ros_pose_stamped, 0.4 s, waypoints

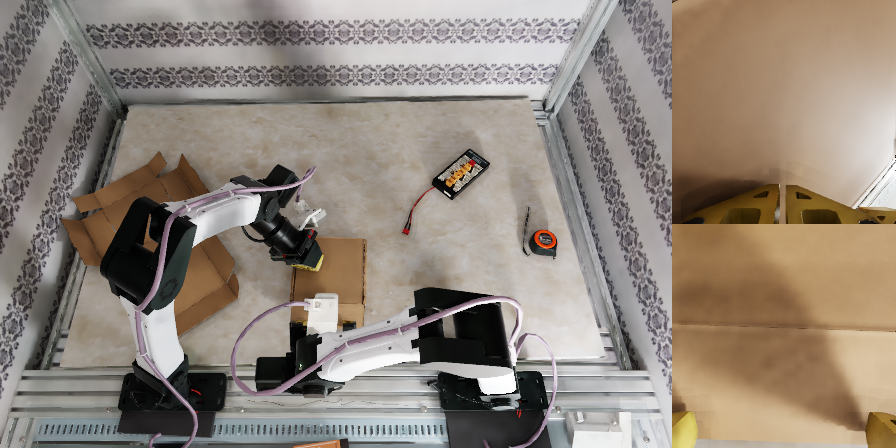R 118 15 51, 71 -2 -70, -2 -100 1, 69. L 243 36 63, -27 -57 -77, -31 -71 63, 0. Camera -179 -23 966, 50 1 -87, 0 -100 -2
right_pose: {position: {x: 0.1185, y: 0.0147, z: 0.0508}, orientation: {x: 0.922, y: -0.008, z: 0.387, w: 0.010}}
right_gripper: {position: 0.0689}
left_pose: {position: {x: 0.2427, y: 0.0357, z: 0.0629}, orientation: {x: 0.922, y: -0.193, z: -0.075, w: 0.327}}
left_gripper: {position: 0.0000}

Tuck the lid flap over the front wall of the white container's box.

right_pose: {position: {x: 0.1425, y: 0.0073, z: 0.0257}, orientation: {x: 0.926, y: -0.013, z: 0.376, w: 0.015}}
right_gripper: {position: 0.0700}
left_pose: {position: {x: 0.2451, y: 0.0384, z: 0.0562}, orientation: {x: 0.929, y: -0.183, z: -0.067, w: 0.316}}
